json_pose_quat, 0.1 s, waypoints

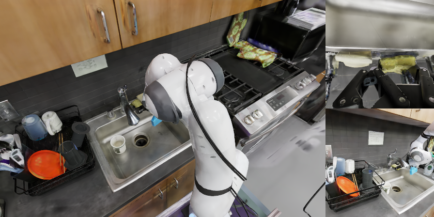R 640 -24 173, 75 24 -62, -25 97 7, 57. Camera -93 278 972, 58 -37 -72, -54 -84 0
{"arm": {"position": [0.640, -0.024, 0.173], "rotation": [0.430, -0.097, 0.893, 0.085], "gripper": 0.057}}

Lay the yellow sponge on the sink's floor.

{"arm": {"position": [0.607, -0.039, 0.173], "rotation": [0.430, -0.095, 0.894, 0.085], "gripper": 0.017}}
